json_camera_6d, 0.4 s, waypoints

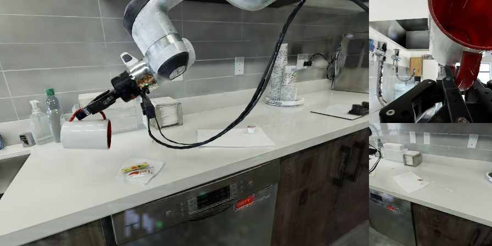R -278 -24 525, -84 54 -7, 26 29 -92, 12. Camera 314, -5 -95 -31
{"arm": {"position": [-0.278, -0.024, 0.525], "rotation": [0.476, 0.793, 0.380, 0.261, 0.285, -0.922], "gripper": 0.012}}

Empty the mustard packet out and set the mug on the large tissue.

{"arm": {"position": [-0.268, -0.028, 0.529], "rotation": [0.517, 0.767, 0.381, 0.262, 0.282, -0.923], "gripper": 0.000}}
